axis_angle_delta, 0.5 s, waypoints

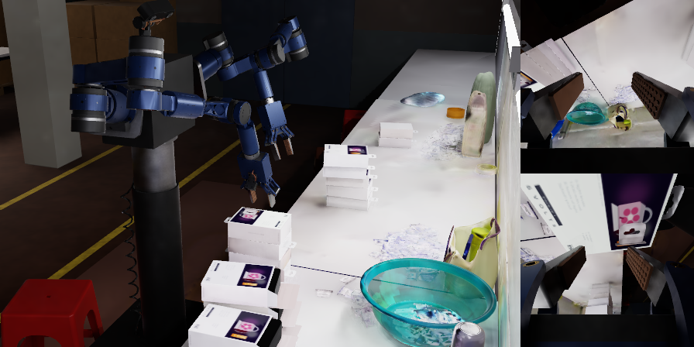R 371 -94 245, 4 39 -92, -99 15 2, 55. L 351 170 303, 35 -13 -93, 34 94 0, 61. Camera 934 -1679 946, -32 88 -34, 94 34 0

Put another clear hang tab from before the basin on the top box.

right position: 12.0 -3.8 0.1; rotation: -0.08 0.09 -0.99 33.1; gripper: 5.6
left position: 0.0 0.0 0.0; rotation: -0.84 -0.52 0.16 0.1; gripper: 5.9
